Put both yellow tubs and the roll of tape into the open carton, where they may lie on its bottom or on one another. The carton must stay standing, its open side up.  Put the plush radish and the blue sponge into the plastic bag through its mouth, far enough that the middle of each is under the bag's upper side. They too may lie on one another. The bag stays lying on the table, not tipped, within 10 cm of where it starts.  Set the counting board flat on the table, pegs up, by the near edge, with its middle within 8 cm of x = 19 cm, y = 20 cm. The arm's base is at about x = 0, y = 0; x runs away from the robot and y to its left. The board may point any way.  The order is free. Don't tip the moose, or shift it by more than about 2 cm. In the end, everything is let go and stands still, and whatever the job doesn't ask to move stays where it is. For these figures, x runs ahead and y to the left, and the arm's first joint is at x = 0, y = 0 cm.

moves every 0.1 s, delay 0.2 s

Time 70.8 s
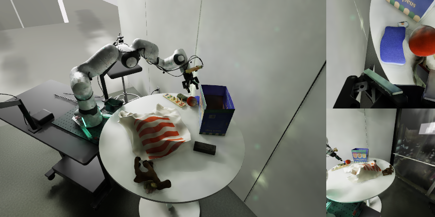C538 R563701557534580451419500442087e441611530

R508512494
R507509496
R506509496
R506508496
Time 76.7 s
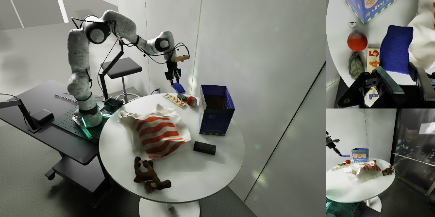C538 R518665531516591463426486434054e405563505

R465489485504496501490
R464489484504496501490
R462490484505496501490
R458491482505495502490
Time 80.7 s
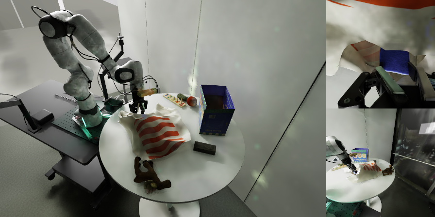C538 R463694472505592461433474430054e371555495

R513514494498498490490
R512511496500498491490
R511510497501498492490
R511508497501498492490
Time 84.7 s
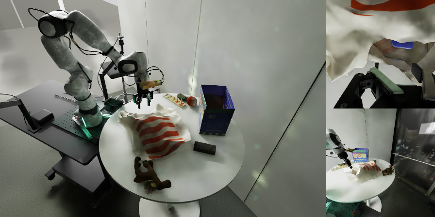C538 R471681488503596474420487442064e367555497

R519498533504510504494
R521500534505511504494
R525499539506513504500
R518500532505510504500
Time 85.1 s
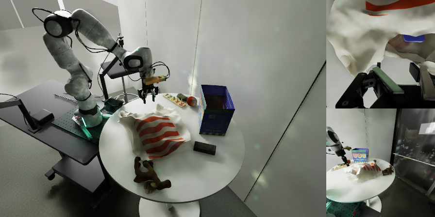C538 R479679496503597477414491450058e373555497

R520501534504510504494
R521502536505511504494
R525502540505513504495
R518502534505510504500
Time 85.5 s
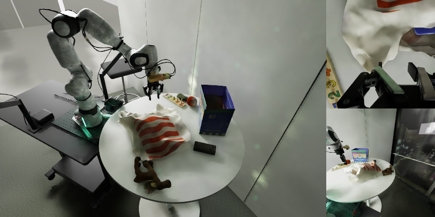C538 R488677506503598481408495460052e381556498

R519504535505511504494
R521506537505512504494
R524506541505513504494
R518506534504510505500
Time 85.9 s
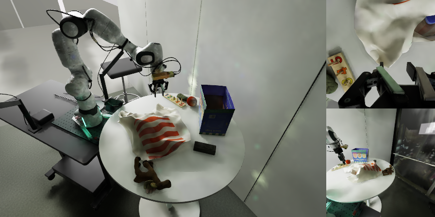C538 R495677513503599484405498469046e388557499

R519509535505511505494
R520510537505513504494
R523511541506514504500
R517510535505511504500
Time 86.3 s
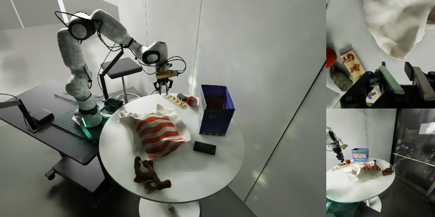C538 R504679523503599488402501482040e398560501

R518512536505511504494
R520514537505513504494
R522515540506514504500
R517514535505511504500
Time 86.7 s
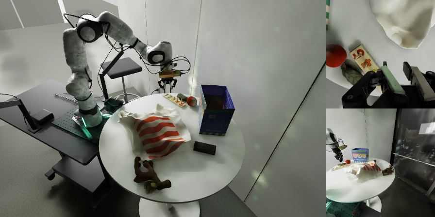C538 R510681530504600491400503492034e404562502

R516515532505510504500
R513514529504509504500
R512512527504509504500
R510511525504507504500
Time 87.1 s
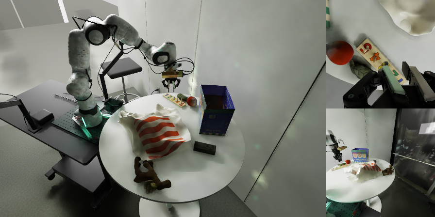C538 R517684538503600495400504505034e412566504

R508510523503506504500
R503508518503504504500
R501507517502503504500
R500507516502503504500
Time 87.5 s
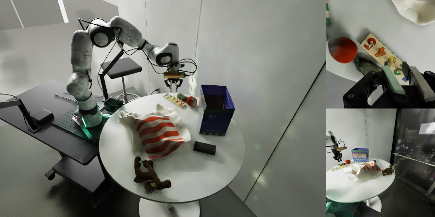C538 R521686542503600497401504511034e416569505

R501507516502503504500
R501507516502503504500
R501508516502503504500
R499507514502502504500
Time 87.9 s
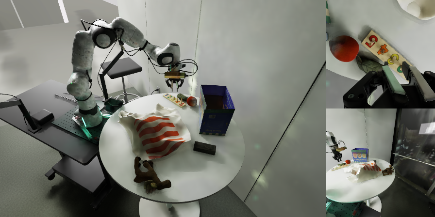C538 R523687543503600498401504514034e418570505

R497506512502501504500
R495505510501500504500
R494504510501500504500
R494503509501500504500
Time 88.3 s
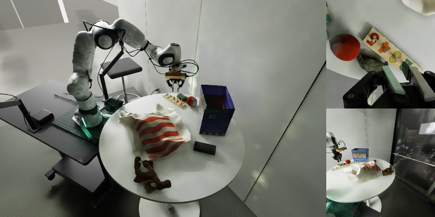C538 R524687545503600499401503516034e419571506

R493503509501500504500
R494503507500500504500
R496502504500499503500
R498501501
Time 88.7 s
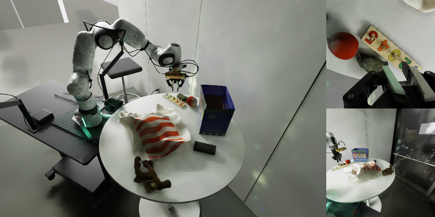C538 R523688547501600500401501516034e420572506

hold
R500500498
hold
hold
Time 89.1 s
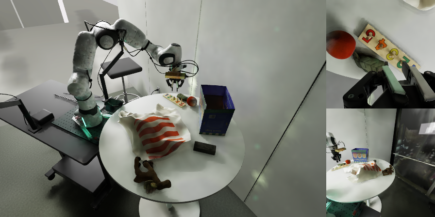C538 R522688547500600500401500516034e420572507

hold
hold
R499509500
R499518500
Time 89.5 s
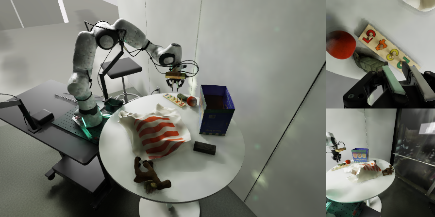C538 R522688547500600500401500515034e421572507

R499528500
R500533500
R502528501
R503525500
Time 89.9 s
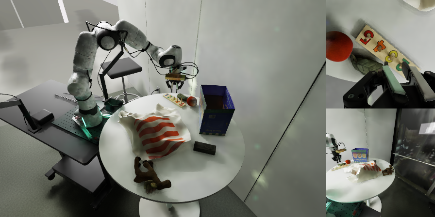C538 R521694547497600500401497515034e422574507

R503520500500500497500
R503517500500500496500
R503512500500500496500
R503511500500500496500
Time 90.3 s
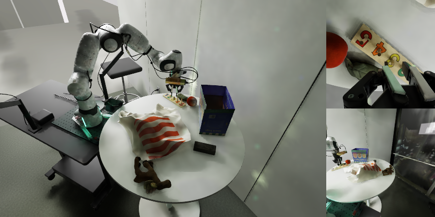C538 R521700547496600500401496516034e425576508

R502510500499500496500
R502511499499500496500
R502510499499500496500
R502510499499500496500
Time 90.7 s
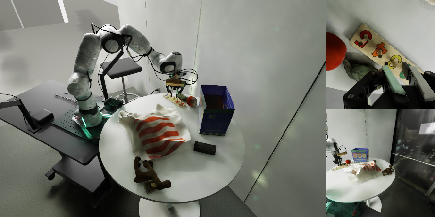C538 R522703547497600500401497516034e427578508

R502510499499500496500
R502508499499500496500
R502506498499500496500
R502504498499500496500
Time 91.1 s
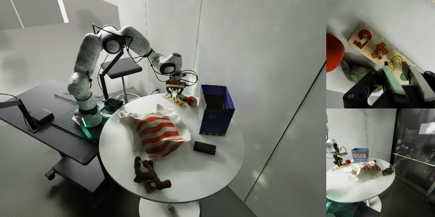C538 R522706547496600500401496516034e427578509

R502502498499500496500
R502502498499500496500
R502502499499500496500
R501502499499500497466
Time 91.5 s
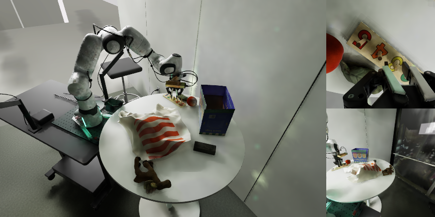C538 R522706547497600500401497515034e428579509

R499501499500501498466
R499500499500501499469
R499498499500501500478
R499497499500501500488
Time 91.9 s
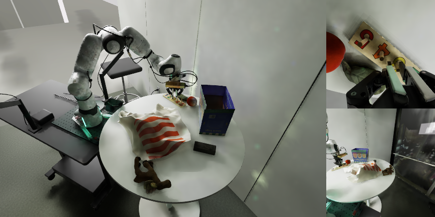C538 R522707547500600500401500515010e428579509

R499497499500501500492
R499497499500500500492
R499497499500500500492
R499497499
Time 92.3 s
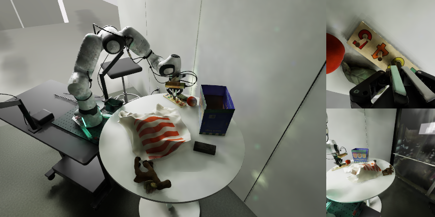C538 R522707547500600500401500516008e427579509

hold
hold
hold
hold
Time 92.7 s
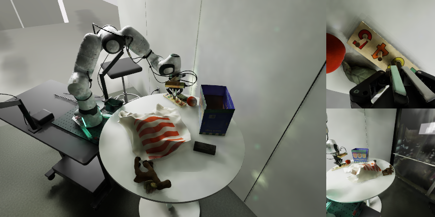C538 R522706547500600500401500516008e426578509

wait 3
R495488499
R490476498500498500492
R477462495500490500492
R465453492499482500492
R454456488499479501492
R448463485499479501492
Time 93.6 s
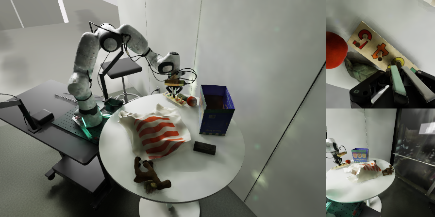C538 R520699546502600500400502509008e421573507

R446471483500481502492
R457481487500486502492
R457485488501487502492
R456487488501486502492
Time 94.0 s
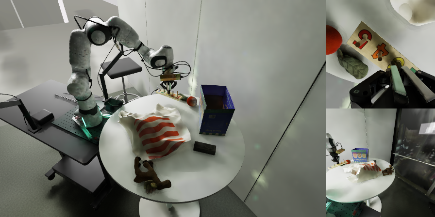C538 R507689542502600498400502491008e409565504

R453488487502485501492
R462489489502488501492
R462490488502488500492
R461491487502487499492
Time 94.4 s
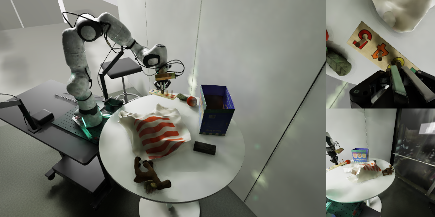C538 R495687537500600497402500479008e398560503

R457492486502486499492
R466493490502489499492
R465494488502489498492
R464496487503488498492
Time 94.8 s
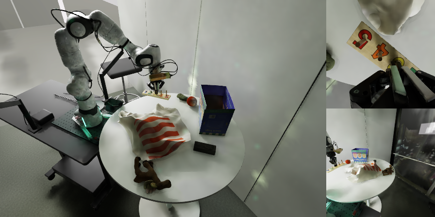C538 R484685533500600497405499468008e387557501

R459498485503486498492
R468497487503489498492
R467498487502489498492
R466500487503487498492
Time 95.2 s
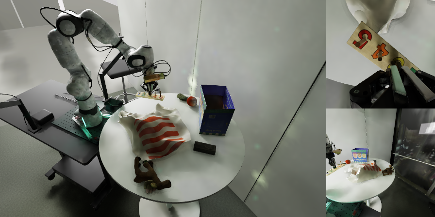C538 R472686527500600497410498457008e375556500

R462503486503486498492
R470502490503488498492
R470505489503487498492
R469508489503485498492
